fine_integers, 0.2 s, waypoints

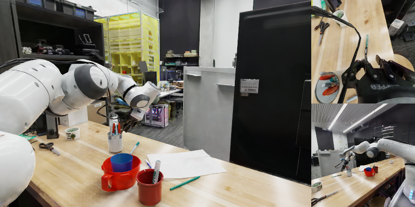R 748 343 57, -7 59 -80, 98 -13 -18, 34. Camera -38 -386 442, 82 53 -21, 54 -84 -1
74807,34273,5742,-19782,-16384,-4622,3432

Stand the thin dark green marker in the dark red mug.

73847,35599,4749,-19724,-16579,-4670,3366
